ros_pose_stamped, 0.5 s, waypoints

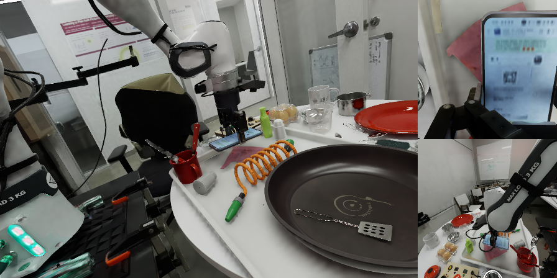R 518 80 80, -3 3 -100, -4 -100 -3, 79. Camera 237 -474 333, 31 89 -34, 87 -41 -28
pose: {position: {x: 0.5177, y: 0.0802, z: 0.0804}, orientation: {x: -1.000, y: 0.019, z: 0.017, w: 0.016}}
gripper: {position: 0.0790}

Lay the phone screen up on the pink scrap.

pose: {position: {x: 0.5326, y: 0.0907, z: 0.0479}, orientation: {x: -1.000, y: 0.008, z: 0.000, w: 0.000}}
gripper: {position: 0.0384}
